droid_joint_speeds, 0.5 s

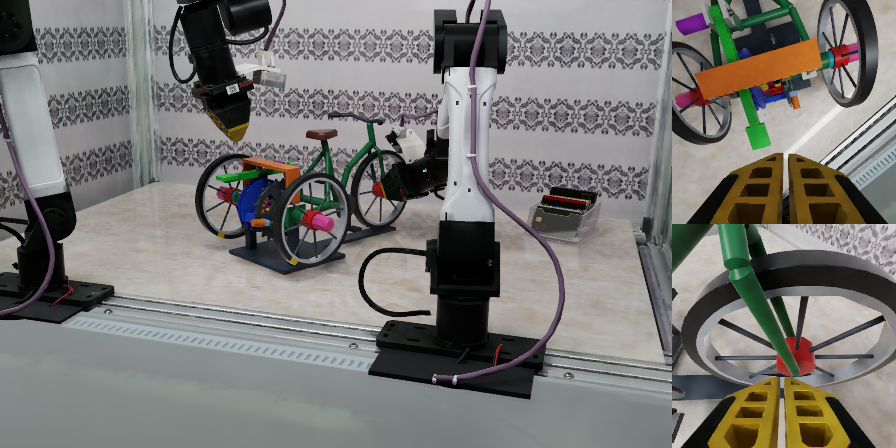R joints 12 115 65 13 -41 -27, 462 -98 87, 46 76 -46, 86 -51 1, 0. L joints -51 82 86 -77 -1 -4, 192 82 222, 20 -19 -96, -71 -71 0, 0. Camera -865 -412 398, 92 29 -27, 30 -95 1

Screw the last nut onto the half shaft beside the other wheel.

[0.07, 0.12, 0.21, -0.09, -0.09, -0.06, 1.00, 0.00, 0.00, 0.00, 0.00, 0.00, 0.00, 1.00]
